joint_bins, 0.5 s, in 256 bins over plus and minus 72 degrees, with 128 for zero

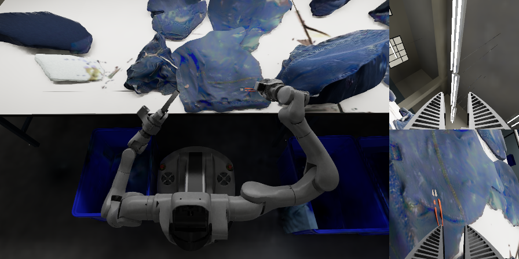R joints -25 -82 -26 -122 4 -48 71, 624 -353 121, 76 10 -65, 65 -26 72, 33. L joints 89 35 -2 -123 -108 21 -22, 522 82 187, 53 -63 57, -72 3 70, 39. Camera -154 -37 990, 51 3 -86, 1 -100 -3

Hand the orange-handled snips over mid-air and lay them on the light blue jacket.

done
